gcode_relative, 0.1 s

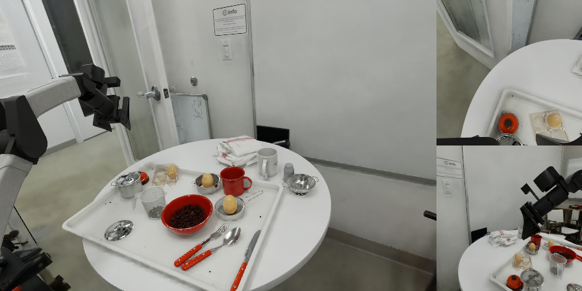R 553 273 269, 66 33 -68, 44 -90 -1, 74. Camera 46 -511 560, 74 51 -43, 52 -85 -12

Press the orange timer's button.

G91 G1 X0.1 Y-0.1 Z0.7 A0.0 B0.0 C0.0 S73.9
